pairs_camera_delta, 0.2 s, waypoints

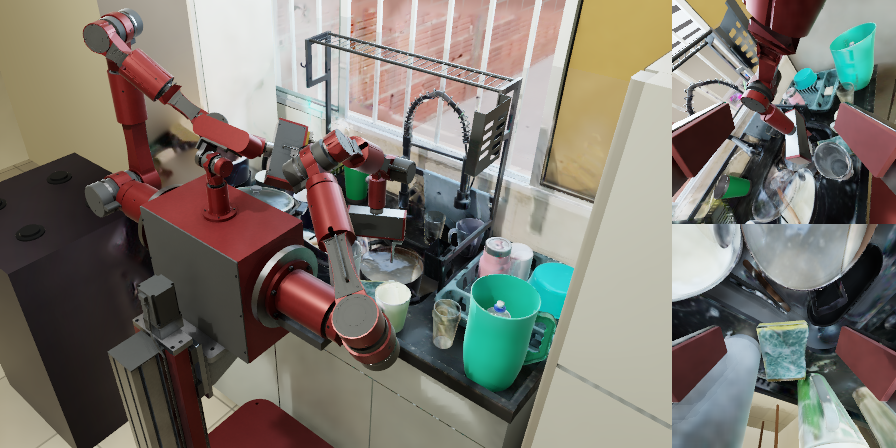R 109 88 1684, 0 84 54, 98 10 -16, 92. L -16 -139 1448, 94 25 24, -15 92 -36, 85. Camera 1125, 0 -83 -56

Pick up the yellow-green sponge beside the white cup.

R: position x=+0 y=+10 z=+5 rotation rx=+0.1 ry=+0.1 rz=+0.0 | L: position x=+1 y=-1 z=+0 grip=-1
